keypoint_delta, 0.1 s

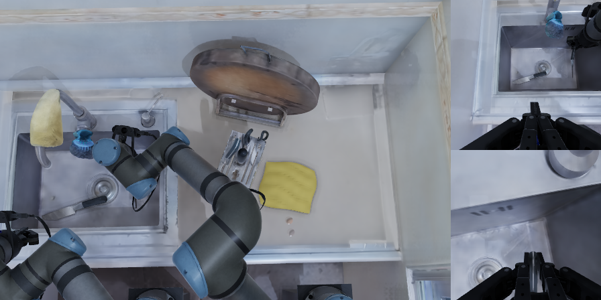R -297 1660 376, 11 98 17, 98 -8 -17, 16. L -530 1367 115, -1 94 34, 100 0 2, 0. Camera 1594, 0 97 24, 100 0 0

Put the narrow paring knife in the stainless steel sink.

R480575470515500492484502498 L500500500500500500500500500
